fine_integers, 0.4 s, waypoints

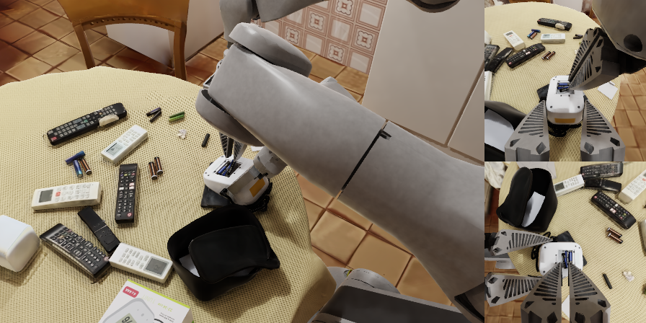R 580 -22 83, -11 24 -96, 99 9 -9, 15. L 527 -7 63, 50 5 -87, 10 -100 0, 92. Camera 90 507 865, 44 -50 -75, -75 -66 0
58026,-2180,8339,-19600,-21186,-1491,1496,52707,-708,6316,-30011,-1480,-8069,9249

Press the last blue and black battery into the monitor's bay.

58109,-2198,8429,-19523,-21057,-1697,1578,52696,-714,6309,-30009,-1493,-8081,5256
